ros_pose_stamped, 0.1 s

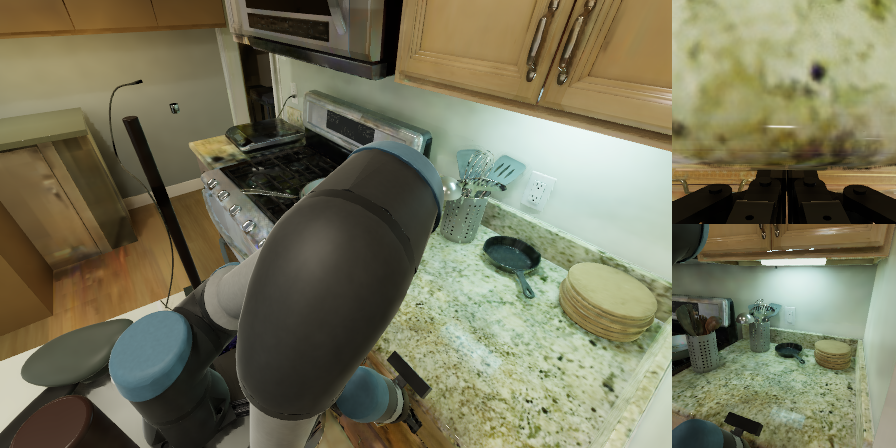R 383 -215 -79, 51 0 -86, 0 -100 0, 1. Camera 72 -381 664, 47 65 -59, 81 -59 0
pose: {position: {x: 0.3832, y: -0.2154, z: -0.0793}, orientation: {x: -0.964, y: 0.001, z: -0.265, w: 0.002}}
gripper: {position: 0.0010}

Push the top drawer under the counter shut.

pose: {position: {x: 0.3795, y: -0.2147, z: -0.0763}, orientation: {x: -0.965, y: 0.001, z: -0.261, w: 0.002}}
gripper: {position: 0.0000}
